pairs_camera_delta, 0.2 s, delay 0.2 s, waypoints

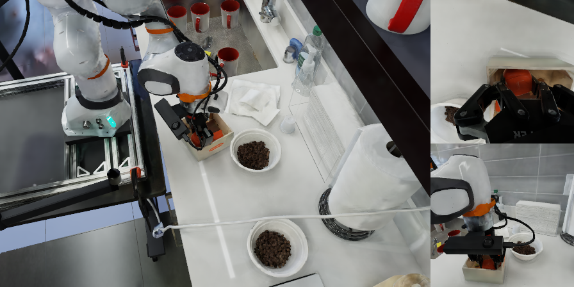R -49 -12 1092, 2 60 80, -52 -67 52, 48. Camera 942, 0 -55 -84

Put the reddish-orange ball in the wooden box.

position x=-1 y=+1 z=+1 rotation rx=+0.2 ry=-0.6 rz=-0.2 grip=+13
